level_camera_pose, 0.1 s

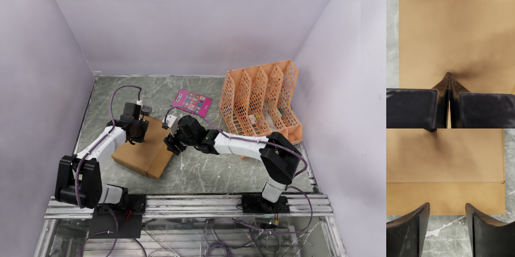R -63 833 432, -73 59 33, 42 0 91, 55. L -206 861 470, 12 86 49, 96 2 -27, 0. Camera 943, 3 85 52, 100 -4 0
R484708358427559533542500591055 L448715368512586549596502473000

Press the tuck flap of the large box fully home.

R483710358427559533541501591056 L448718367513587547596501473000
